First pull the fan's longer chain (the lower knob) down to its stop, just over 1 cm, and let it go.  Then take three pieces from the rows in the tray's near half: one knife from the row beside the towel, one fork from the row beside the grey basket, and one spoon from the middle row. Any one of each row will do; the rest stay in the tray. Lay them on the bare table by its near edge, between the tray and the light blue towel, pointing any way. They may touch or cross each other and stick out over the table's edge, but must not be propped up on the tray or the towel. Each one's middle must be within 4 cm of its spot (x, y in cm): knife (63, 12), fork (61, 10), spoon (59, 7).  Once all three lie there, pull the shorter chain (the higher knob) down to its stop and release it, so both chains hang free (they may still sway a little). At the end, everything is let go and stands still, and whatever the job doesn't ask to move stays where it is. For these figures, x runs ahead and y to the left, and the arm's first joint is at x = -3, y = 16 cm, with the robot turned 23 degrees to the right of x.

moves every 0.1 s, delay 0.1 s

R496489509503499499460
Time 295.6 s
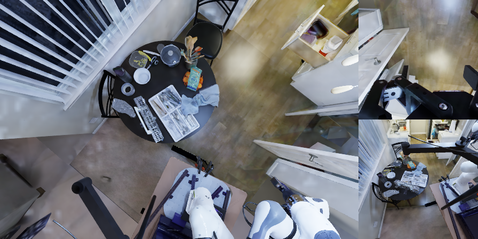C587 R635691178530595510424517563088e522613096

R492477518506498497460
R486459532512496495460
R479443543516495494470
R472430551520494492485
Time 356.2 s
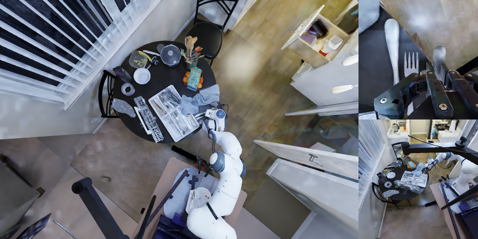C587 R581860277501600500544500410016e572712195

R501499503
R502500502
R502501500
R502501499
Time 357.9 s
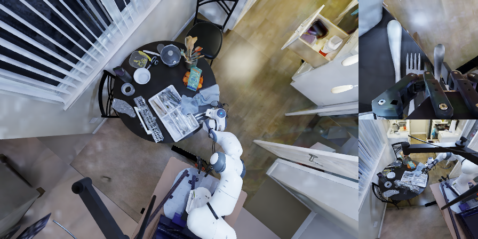C587 R581860277500600500545500411023e573713195

hold
hold
R502499499
R502499499
hold
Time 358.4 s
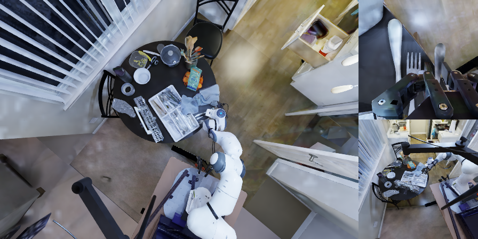C587 R581860277500600500545500411023e573713195

hold
R500487500
R499475499
R499454498499502501500
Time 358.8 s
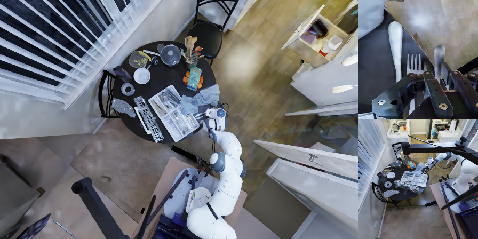C587 R582859278501600501545500411023e573711195

R498438495499503501500
R498422493500510502500
R497413489501516504500
R496407484502526505513
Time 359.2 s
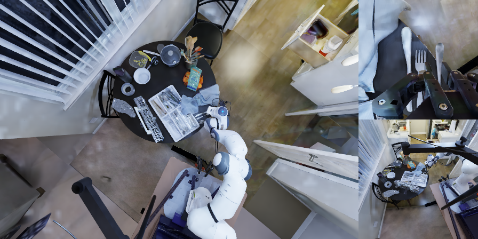C587 R582843282502600503539502408023e575696197

R494405481503534507513
R491407480503539508512
R489410481504542509500
R489415483504543508500
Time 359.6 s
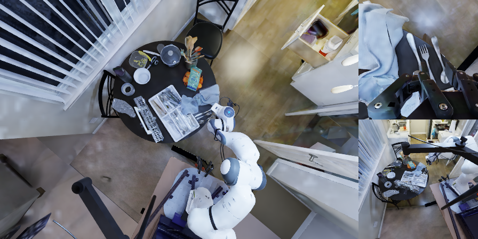C587 R582812281500600509500509400036e576667194

R489420485505543508500
R490424487505543508500
R492427488506543507500
R493429490506543507500
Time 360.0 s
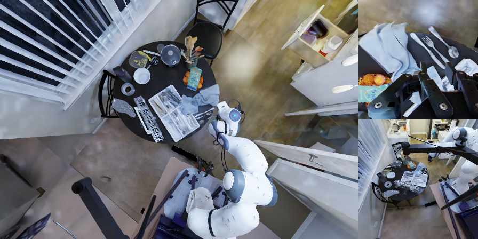C587 R581789280499599515455513412036e572646187

R493431492506543506500
R492431493506543506500
R492431494506543506500
R491431495507542506500
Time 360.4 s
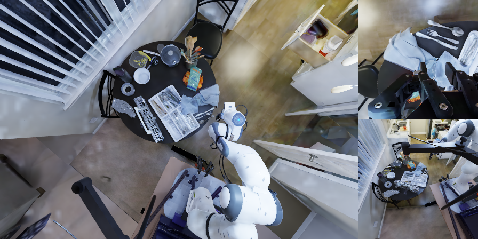C587 R581771279502598521424515437036e565633180

R492431495507542506500
R492430495506542506500
R492429495506543506500
R492423494507542507500
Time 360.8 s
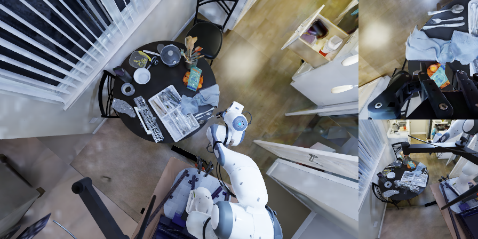C587 R580748279510596528402514485036e553620168

R492418494508541506500
R494414493510538505500
R496411492511535503500
R497410492512530501500
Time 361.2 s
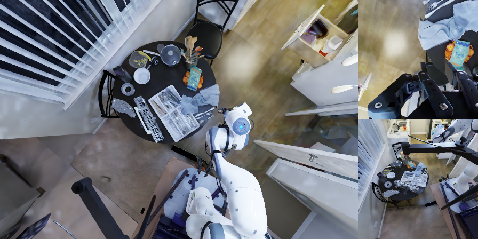C587 R579722280518593533405508529036e547612155

R498410492513526499500
R499410492514521497500
R500410493515517496500
R501410493516513493500
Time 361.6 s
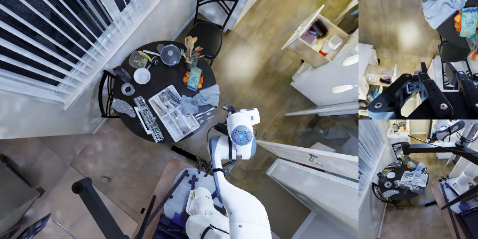C587 R580694278530586542416503554036e544608139

R501410493517511491500
R501410493519508489500
R501409494520506487500
R504409493521503484500e479500462
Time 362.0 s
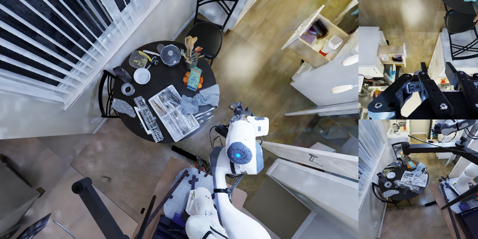C587 R581669277541574553422498562036e543606127

R505408493523501481500e475502465
R506408494524499479500
R506410493525497478500
R505410493524497477500
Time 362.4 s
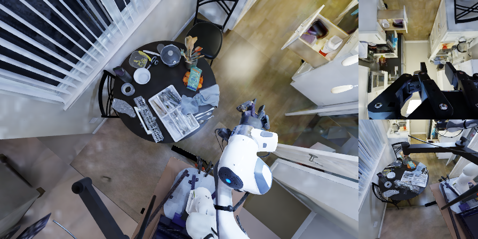C587 R583641275554549569423497563036e537606116

R505410494524497477500
R504410496521498479500
R504408501520498481500
R503409506516498484500
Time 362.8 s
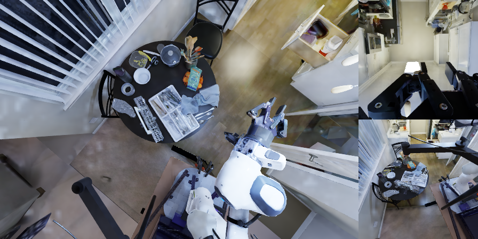C587 R585612271560514579420498561036e530608110

R503410511514498486500
R502416514511499489500
R502422517509499491500
R501437519507499493500
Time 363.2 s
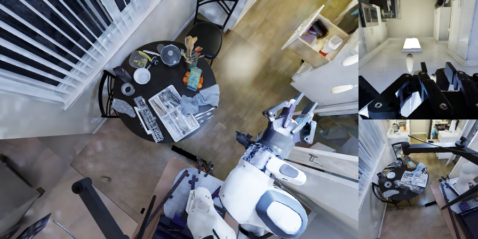C587 R586591270560498580420498560036e529608110

R502449521504499493500
R503467521502499494500
R503479520500499495500
R502488518499500496500
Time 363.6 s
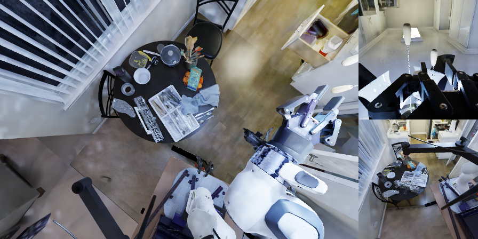C587 R587578271560491580420497560036e530607112

R501491516499500496500
R500491515499500496500
R500490514499500496500
R500491513499500497500
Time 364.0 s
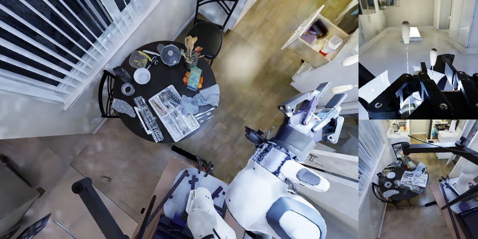C587 R587577272560491580420498560036e531607114

R501493509
R501496505
R500498501
hold
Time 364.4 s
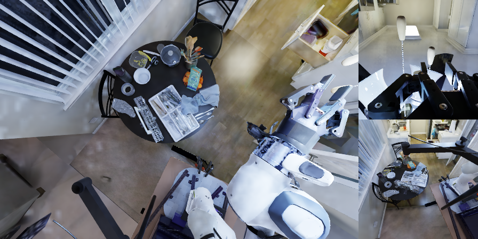C587 R587575276559490580420500560036e532607117

R499500497
R499501497
R499501497
R499501497
R499501497
R499501497
R499501497
R499501497
R507500507
R514499517
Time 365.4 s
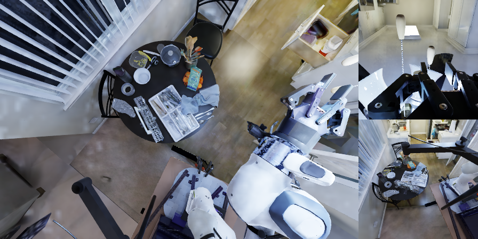C587 R587575276559490580420500559036e532606118

R523497529
R530495541
R530494546
R528495546
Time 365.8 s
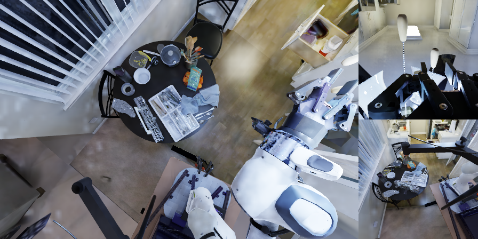C587 R593574281560490579420500560036e535606123

R520495535
R513495524
R507495514500499499464
R504496509500499499464
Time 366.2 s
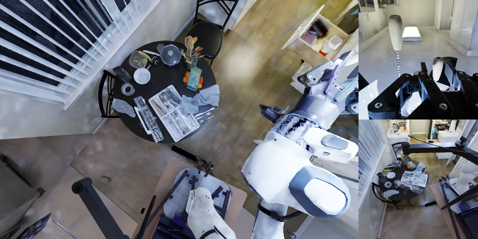C587 R597574288560490579420500560035e539606130

R503497507500499499466
R503499507500499500481
R503499507500499500485
R502499507500499500485
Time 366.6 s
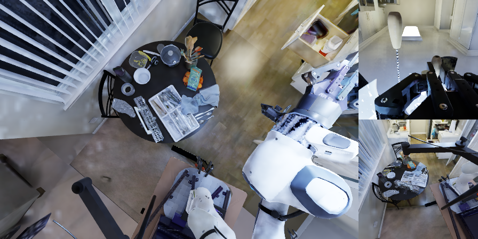C587 R597574288560490579420500560015e540606131

R502499505500499500485
R500499504
R499499502
R498499500
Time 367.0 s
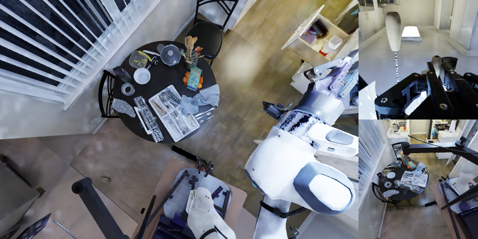C587 R599573290560490580420500560015e541606132

R497499499
R497504499
R497508499
R497512499
R497517499
R497517498
R498517498
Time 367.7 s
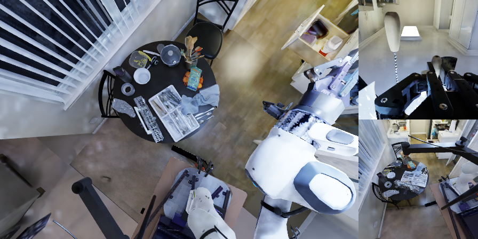C587 R598573290559490580420500560015e541606133

R498517498
R498517498
R498517498
R498517498
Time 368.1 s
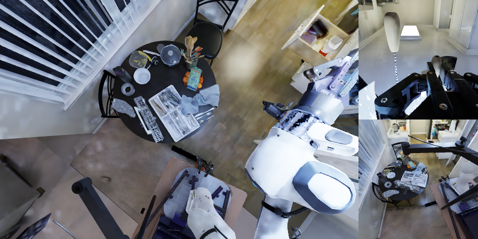C587 R598574290559489580420500560015e541606132

R498516498
R498514498
R498510497
R498506496
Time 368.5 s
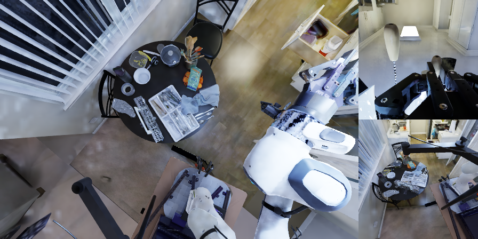C587 R598576290559490580419500559015e541606132

R499505497
R500505497
R500505498
R501505498
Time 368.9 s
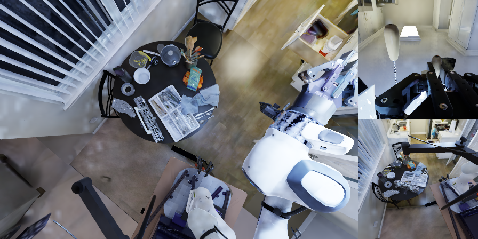C587 R598576290559490580419500559015e541606132

R501505498
R501505498
R501505499
R501505499
R501505499
R501505499
R501496499
R501488499
R501488499500500500521
R501489499500500500521
R502490499500500500521
R503489499500501500512
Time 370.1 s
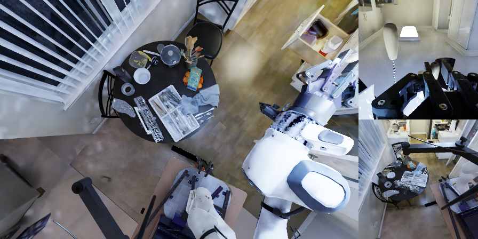C587 R597577290558490581419500559030e541606132

R504486498
R504484497
R504484497
R504486498
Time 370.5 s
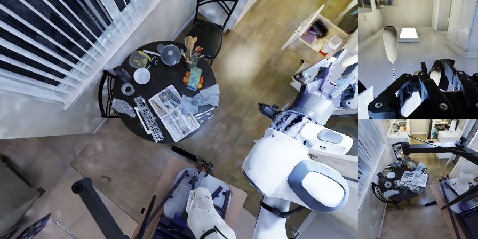C587 R597577290558491581419501559036e541606132

R503490499
R502495500
hold
R495502493
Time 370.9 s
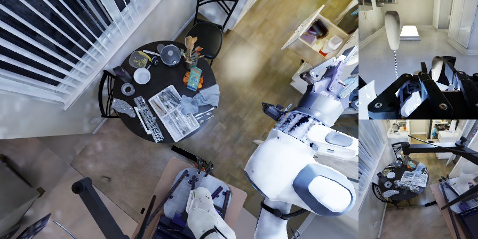C587 R598573289559490580419501559036e541606131

R488504484
R478506470
R469509457
R466518450
